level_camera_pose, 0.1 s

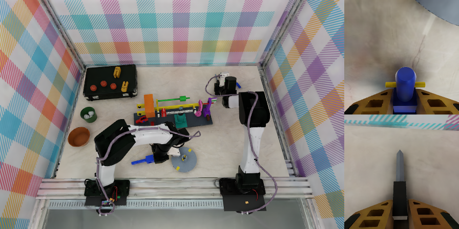R 269 945 752, -11 49 86, 99 -1 13, 12. L -88 940 301, -33 94 -8, 24 0 -97, 20. Camera 960, -1 87 50, 100 1 0
R567736438489549586599499513012 L478735325467594492524500403020

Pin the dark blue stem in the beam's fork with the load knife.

R567732438489549586599499513000 L478731325467594492525500403000
